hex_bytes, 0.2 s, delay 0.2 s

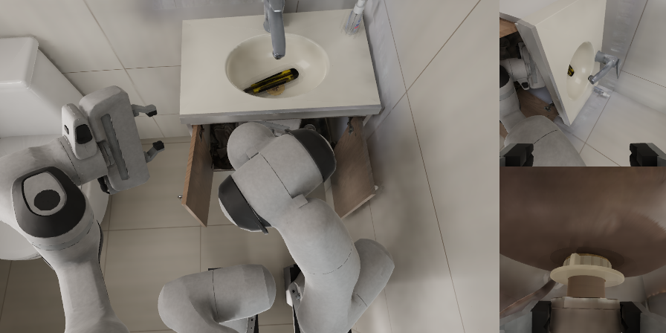R 60 881 537, 21 -49 85, 96 -5 -27, 46. L -195 560 274, 77 34 54, 1 -85 52, 68. Camera 1199, -2 94 33, 100 2 0

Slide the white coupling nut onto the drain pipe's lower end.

7FE80C8019458138B3FC780080080080080080018C
